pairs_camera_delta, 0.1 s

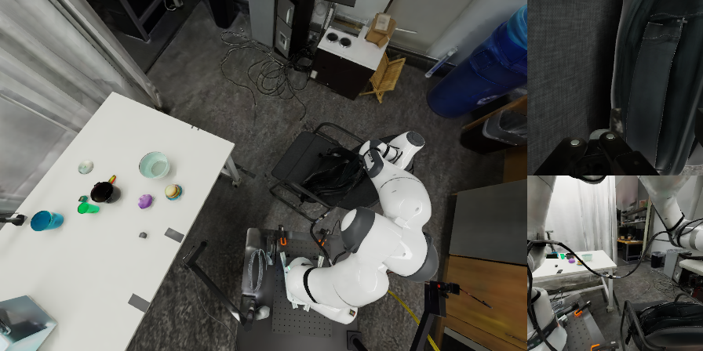R 554 -42 1014, 0 28 96, -83 -54 15, 56. Camera 1089, 0 -27 -96

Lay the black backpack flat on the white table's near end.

position x=+0 y=+13 z=+32 rotation rx=+0.5 ry=+0.1 rz=-0.1 grip=+1
